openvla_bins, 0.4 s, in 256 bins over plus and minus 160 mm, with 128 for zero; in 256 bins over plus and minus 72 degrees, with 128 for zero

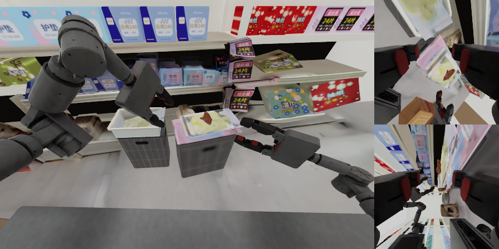R 281 34 667, -84 -34 42, 3 74 67, 106. L -119 -59 684, 24 29 93, 40 -90 18, 106. Base. Camera 1051, 0 -73 -68

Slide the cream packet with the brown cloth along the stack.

128 128 128 128 128 128 255 128 128 128 128 128 128 255 136 114 128
